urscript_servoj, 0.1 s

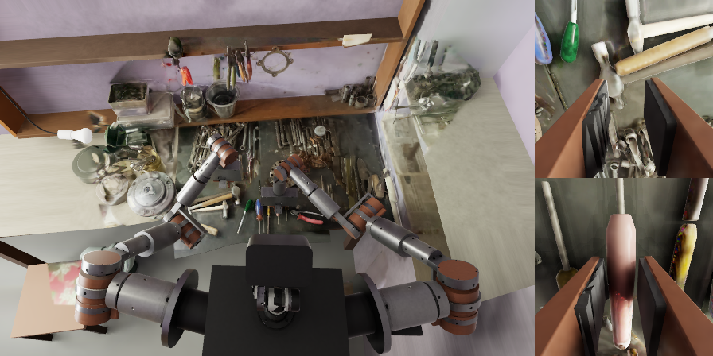R joints -42 103 61 -50 15 96 -137, 451 -13 30, 0 0 -100, -1 100 0, 18. L joints -128 -99 118 -90 -14 125 133, 496 205 150, 0 -1 -100, 1 100 -1, 21. Camera -149 17 1300, 51 1 -86, 3 -100 0
servoj([-0.7378, 1.7960, 1.0611, -0.8719, 0.2557, 1.6782, -2.3918]) # right
rq_move(190) # right
servoj([-2.2370, -1.7361, 2.0536, -1.5621, -0.2438, 2.1860, 2.3163]) # left
rq_move(182) # left

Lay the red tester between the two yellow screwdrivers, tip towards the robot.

servoj([-0.7181, 1.7838, 1.0173, -0.8494, 0.3071, 1.6633, -2.3742]) # right
rq_move(255) # right
rq_move(186) # left
